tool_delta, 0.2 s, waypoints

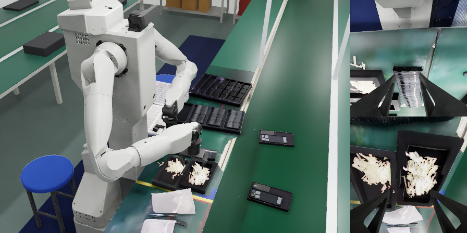R 88 1229 1367, 0 100 0, 96 0 -28, 89. L -12 1258 1574, 7 100 -4, 38 1 92, 54. Camera 1299, 0 56 83, 100 0 0

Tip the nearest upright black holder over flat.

R500500500 L501501504500500500501
